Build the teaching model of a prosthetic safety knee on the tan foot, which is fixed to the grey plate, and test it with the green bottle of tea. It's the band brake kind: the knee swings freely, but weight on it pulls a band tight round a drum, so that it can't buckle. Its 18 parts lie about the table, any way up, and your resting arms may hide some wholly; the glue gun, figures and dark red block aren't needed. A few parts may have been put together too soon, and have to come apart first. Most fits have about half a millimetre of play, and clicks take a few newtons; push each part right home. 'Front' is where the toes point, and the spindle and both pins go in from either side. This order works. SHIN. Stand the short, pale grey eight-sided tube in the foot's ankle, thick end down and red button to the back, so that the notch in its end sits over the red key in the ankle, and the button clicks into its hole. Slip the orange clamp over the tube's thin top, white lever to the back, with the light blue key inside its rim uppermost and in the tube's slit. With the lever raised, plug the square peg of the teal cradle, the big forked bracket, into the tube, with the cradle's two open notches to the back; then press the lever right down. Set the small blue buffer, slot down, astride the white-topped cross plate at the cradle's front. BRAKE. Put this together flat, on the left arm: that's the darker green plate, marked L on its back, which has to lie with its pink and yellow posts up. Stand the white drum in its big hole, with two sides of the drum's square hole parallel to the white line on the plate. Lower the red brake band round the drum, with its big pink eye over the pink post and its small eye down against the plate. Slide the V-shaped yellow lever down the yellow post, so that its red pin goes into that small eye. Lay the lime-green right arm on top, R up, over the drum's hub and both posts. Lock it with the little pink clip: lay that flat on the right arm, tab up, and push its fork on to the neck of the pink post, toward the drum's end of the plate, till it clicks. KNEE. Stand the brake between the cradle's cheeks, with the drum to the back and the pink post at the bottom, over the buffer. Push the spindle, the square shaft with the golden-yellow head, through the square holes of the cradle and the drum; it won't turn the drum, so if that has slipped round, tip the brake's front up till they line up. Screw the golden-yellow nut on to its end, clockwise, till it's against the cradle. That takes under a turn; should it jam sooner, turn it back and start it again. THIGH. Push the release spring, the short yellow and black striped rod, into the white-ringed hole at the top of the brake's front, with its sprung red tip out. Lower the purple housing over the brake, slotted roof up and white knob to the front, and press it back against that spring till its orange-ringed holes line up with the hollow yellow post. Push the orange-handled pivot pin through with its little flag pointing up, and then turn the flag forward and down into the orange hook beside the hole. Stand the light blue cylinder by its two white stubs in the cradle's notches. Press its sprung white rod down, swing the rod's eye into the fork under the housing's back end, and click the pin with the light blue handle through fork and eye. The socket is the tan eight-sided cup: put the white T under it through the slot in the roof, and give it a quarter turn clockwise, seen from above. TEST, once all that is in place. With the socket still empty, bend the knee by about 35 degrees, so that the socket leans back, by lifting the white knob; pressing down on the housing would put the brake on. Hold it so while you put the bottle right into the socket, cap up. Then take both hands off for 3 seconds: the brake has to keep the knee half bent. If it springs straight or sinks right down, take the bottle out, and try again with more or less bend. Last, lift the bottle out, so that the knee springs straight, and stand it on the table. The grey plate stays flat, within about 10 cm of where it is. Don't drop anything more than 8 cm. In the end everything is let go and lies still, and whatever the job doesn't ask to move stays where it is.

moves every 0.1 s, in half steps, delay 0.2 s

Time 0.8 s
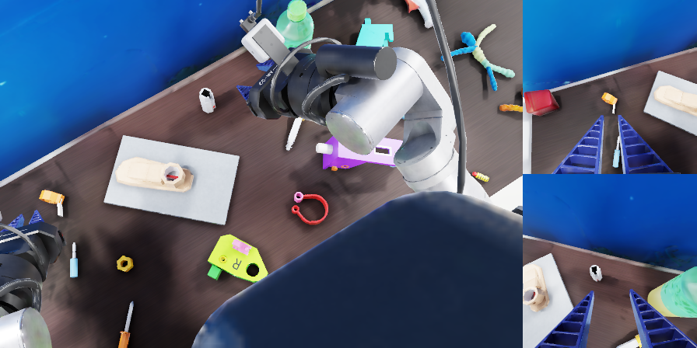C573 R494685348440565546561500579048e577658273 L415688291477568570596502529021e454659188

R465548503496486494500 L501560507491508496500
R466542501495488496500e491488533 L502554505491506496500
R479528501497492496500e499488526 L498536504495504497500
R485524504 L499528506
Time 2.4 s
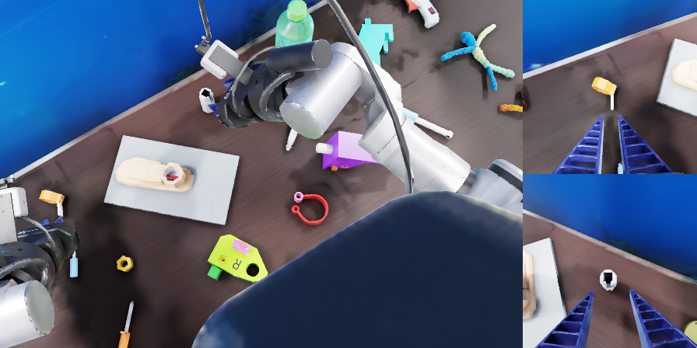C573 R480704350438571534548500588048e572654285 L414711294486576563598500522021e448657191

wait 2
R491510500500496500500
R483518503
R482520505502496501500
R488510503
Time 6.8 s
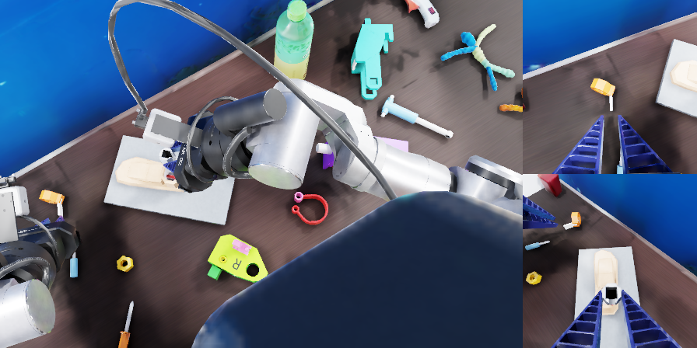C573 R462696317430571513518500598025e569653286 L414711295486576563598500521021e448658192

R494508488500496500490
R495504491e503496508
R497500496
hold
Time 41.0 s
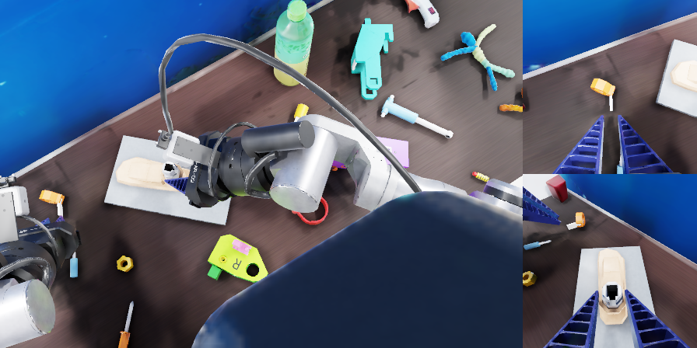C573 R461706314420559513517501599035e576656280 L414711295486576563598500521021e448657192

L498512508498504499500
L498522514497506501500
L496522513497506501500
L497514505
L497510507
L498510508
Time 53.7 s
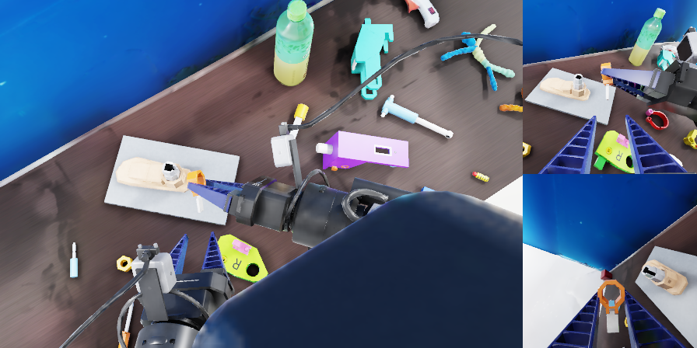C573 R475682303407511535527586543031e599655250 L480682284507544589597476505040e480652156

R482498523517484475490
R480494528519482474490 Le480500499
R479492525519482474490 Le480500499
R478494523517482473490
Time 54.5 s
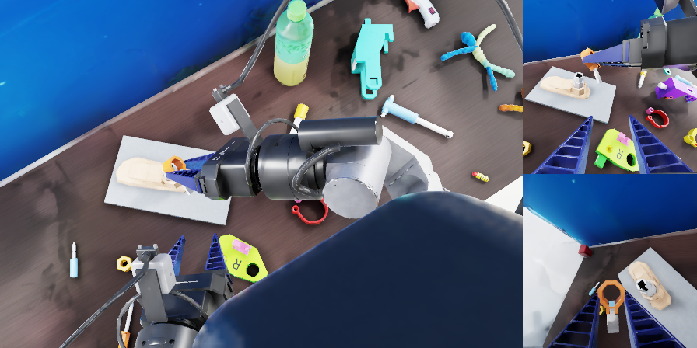C573 R467682309410541514539560570031e586658268 L480683283507545589597475505049e477652156

R480500519518480471490
R482504520518482471490 Le484500501
R486510515518482471490 Le484500501
R495518511518480471490
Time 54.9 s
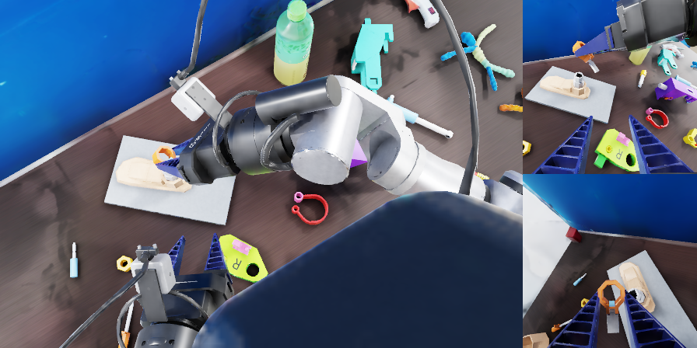C573 R463682312418557508538542582031e577654283 L480683283507545589597475505049e477652156

R498522508520480472490
R502526505518480471490
R501530503518480471490
R502528505518480471490
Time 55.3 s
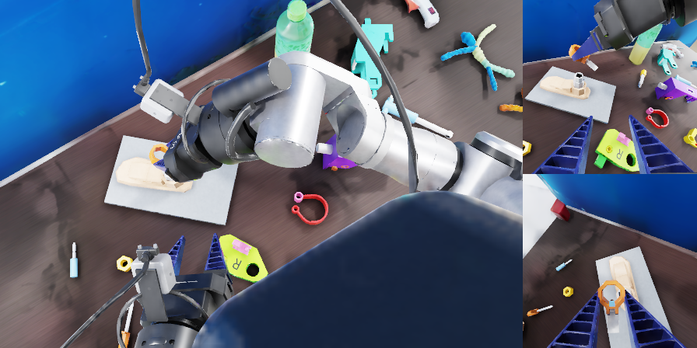C573 R461686314429570506533526591031e569649292 L480683283507545589597476505049e475652156

R501530503517482473490
R501528503517484475490
R500518500510490485490
R498512504505494494490
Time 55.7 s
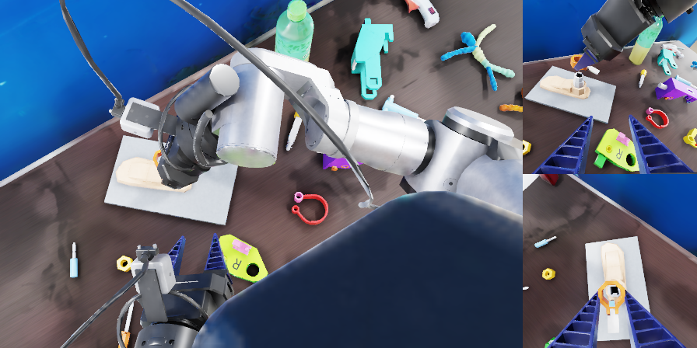C573 R462693314445584507522507597031e560644298 L480683283507545589597475505049e475652156

R500516504504498495490
R499516502502498496490
R497512501501498498490
R499510502504498497490 Le488500501
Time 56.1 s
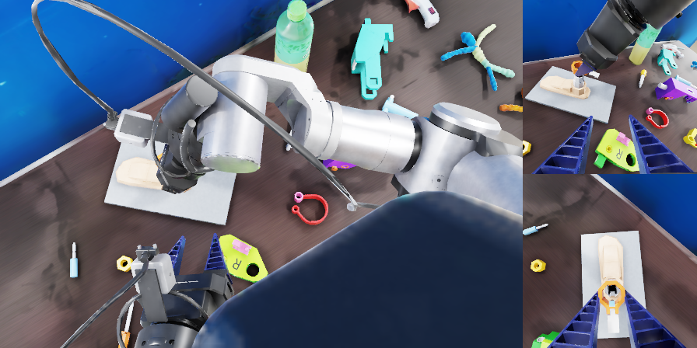C573 R462697314450587508518502598031e557643299 L480683283507545589597475505049e475652156

R497510501 Le488500501
R499510502
R500508504501498498490
R499504502
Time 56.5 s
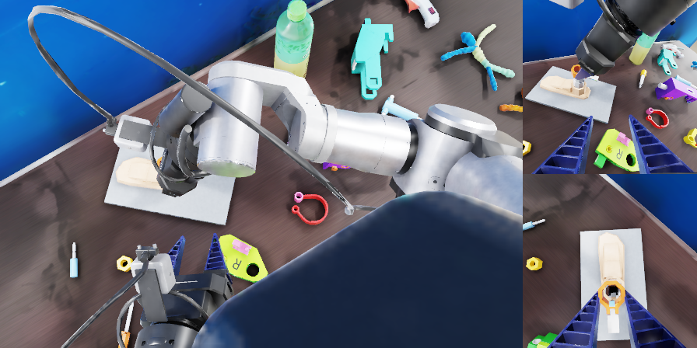C573 R462699314452587508517501598031e556643299 L480683283507545589597475505049e474652156

hold
hold
hold
hold
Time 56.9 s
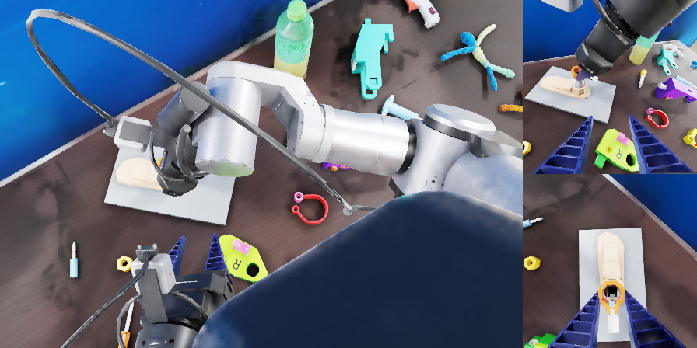C573 R462700314452588508517500599031e556643298 L480683283507545589597475505049e474652156

R502500501502502501490
R501500503501504503490
R502504501
R501506503
R501508503
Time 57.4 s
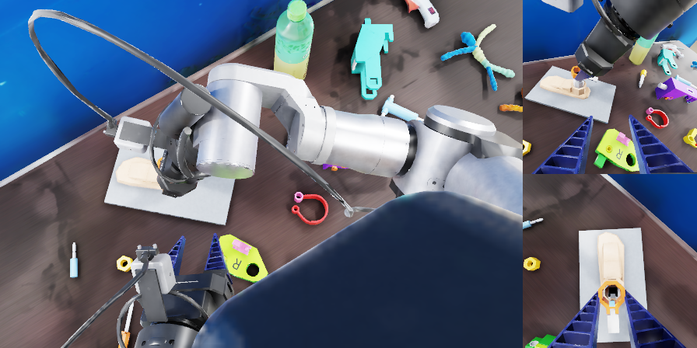C573 R462700314452587509517500598031e556644298 L480683283507545589597475505049e474652156

R501508503
R502508501
R502508501
R500508500
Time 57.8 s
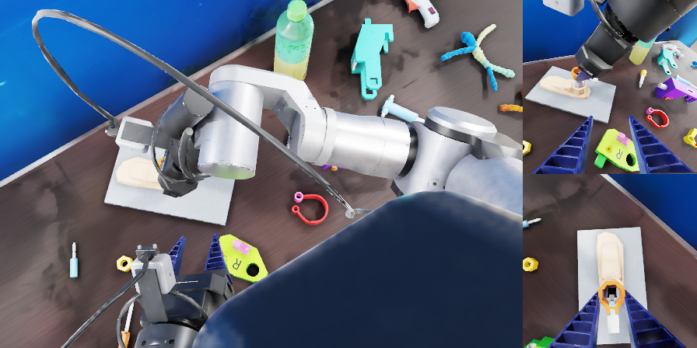C573 R462701314452587509518500598031e556644298 L480683283507545589597475505049e474652156

R500510500
R500510500
R500508500
R500508500
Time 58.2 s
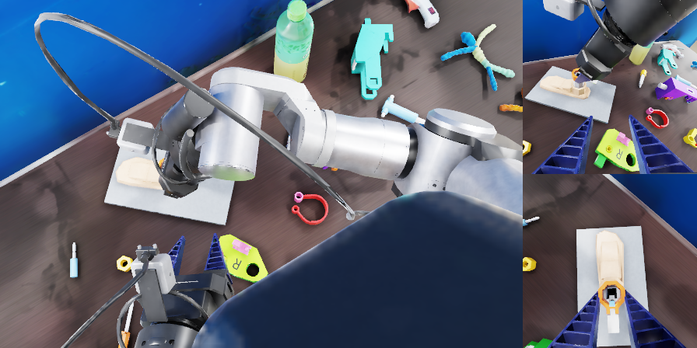C573 R462703314452587509518500598031e557644298 L480683283507545589597475505049e474652156

R500508500
R500508500
R500504500
hold
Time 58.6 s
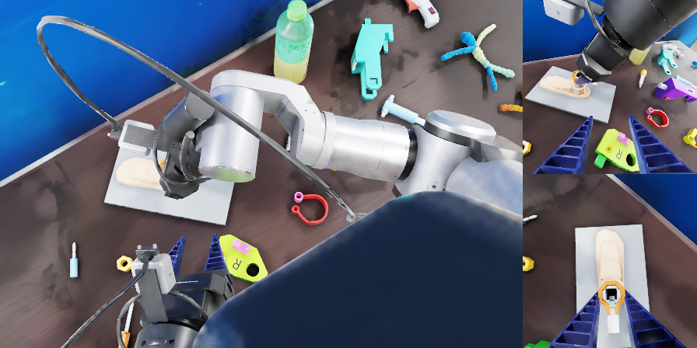C573 R462704314452587509518500598031e557645297 L480683283507545589597475505049e474652156

hold
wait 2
R500502500500500500514
R500502500500500500512
R500500500500500500510
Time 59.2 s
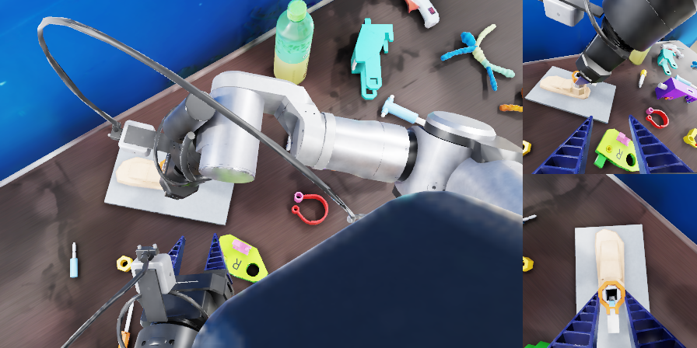C573 R462704314451587509518500598031e557645297 L480683283507545589597475505049e474652156

hold
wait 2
R513480500
R526462501500502500500
R545460517500514500500
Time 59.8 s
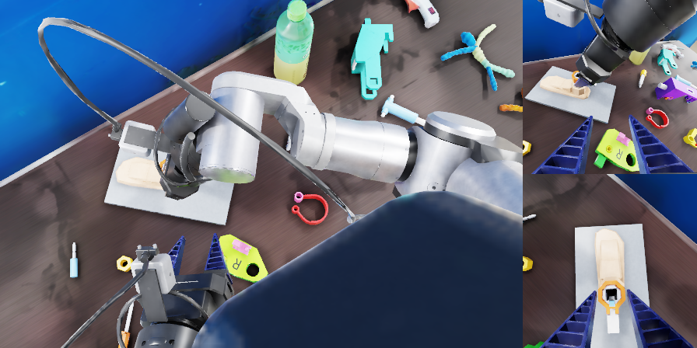C573 R463704314451587509518500598041e557645297 L480683283507545589597475505049e474652156

R556466527500522500500
R539482521502514501500
R537488524502516501526
R552488534500524500526
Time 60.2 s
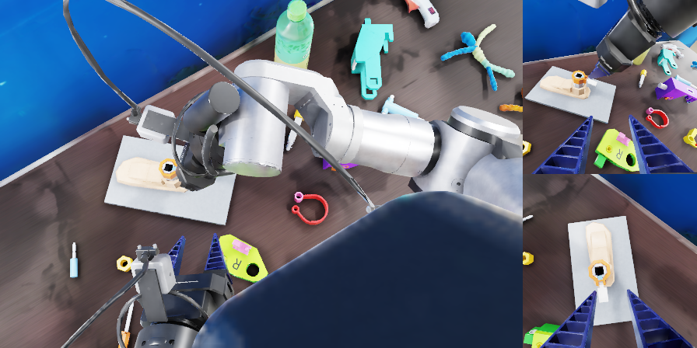C573 R471697317452587513527500596041e564645298 L480683283507545589597475505049e474652156

R556488540501524498516
R555488538500524500500
R559488539500526500500
R557488538501524498500
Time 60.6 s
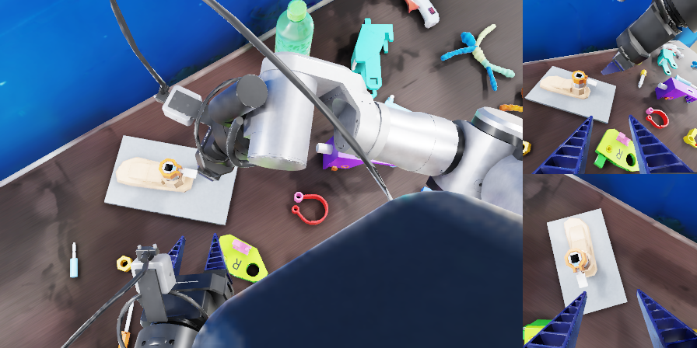C573 R480695323455587520541500591066e570645298 L480683283507545589597475505049e474652156

R554488535500524500500
R561486540500528500500e532504489
R558488537500526500500
R554488535500526500500
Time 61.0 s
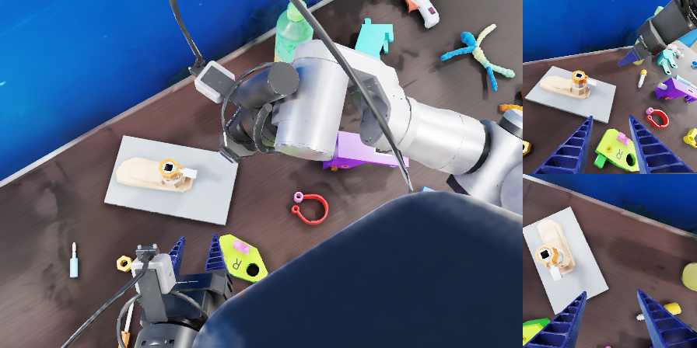C573 R489693329458587527554500584066e576645298 L480683283507545589597475505049e474652156

R561490540501528498500
R557490538503524499500
R558496537502524501500
R561502538500528500500
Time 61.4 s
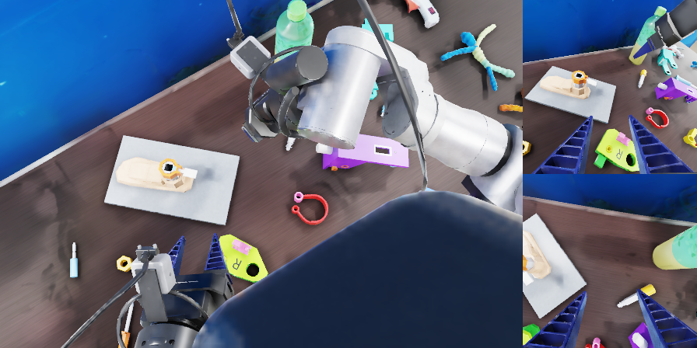C573 R501690337465587534569500572066e582645296 L480683283507545589597475505049e474652156

R556504536500526500500e530488503
R556508536500524500500e530486501
R561514538500526500500
R556514536498526499500
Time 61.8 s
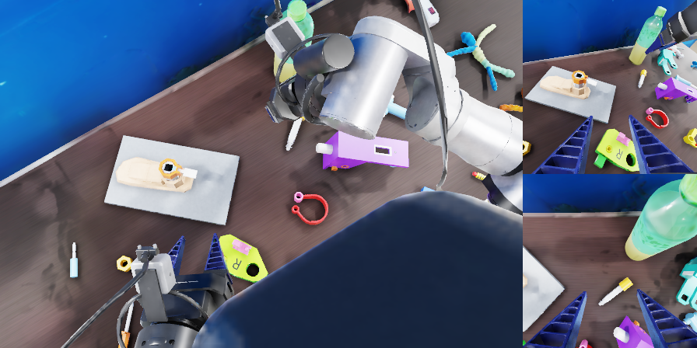C573 R514690345472587541582500557066e588644295 L480683283507545589597475505049e474652156

R556514536501526498500
R561514540501528498500
R559516535500524500500
R557512538500526500500
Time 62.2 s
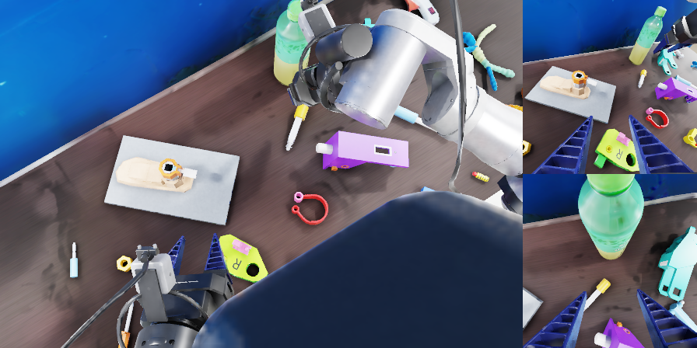C573 R525693352480587546591500541066e592644293 L480683283507545589597475505049e474652156

R561514538500528500500
R558512537500526500500
R557516534500524500500
R552514534501522498500
